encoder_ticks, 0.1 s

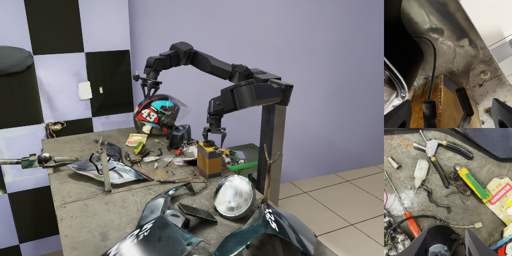R joints -113 13 105 -66 -114 -28 75, 590 -47 303, 25 10 -96, 37 -93 0, 31. L joints 103 -37 -120 118 69 -38 -73, 325 179 93, 12 22 -97, -86 51 1, 67. Camera 988 1686 784, -32 -88 -34, -94 34 0
766,2200,3246,1297,756,1728,2898,31,3221,1632,680,3392,2832,1621,1213,67

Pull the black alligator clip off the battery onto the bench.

766,2200,3246,1297,756,1728,2898,30,3221,1632,680,3392,2829,1617,1214,25
